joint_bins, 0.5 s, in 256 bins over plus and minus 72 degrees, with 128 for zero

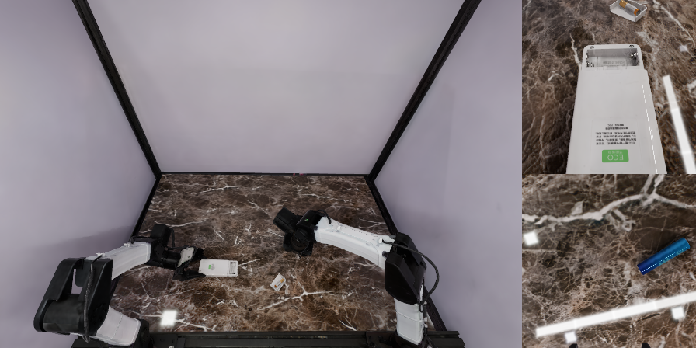R joints 54 119 96 -60 11 65, 294 -93 74, 21 -2 -98, -27 -96 -4, 34. L joints -3 89 38 -34 58 85, 224 244 66, 0 -85 -52, -100 0 -1, 54. Camera -88 60 874, 69 -2 -72, -1 -100 3

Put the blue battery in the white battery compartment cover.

124 138 138 121 133 181 90 128 128 128 128 128 128 118
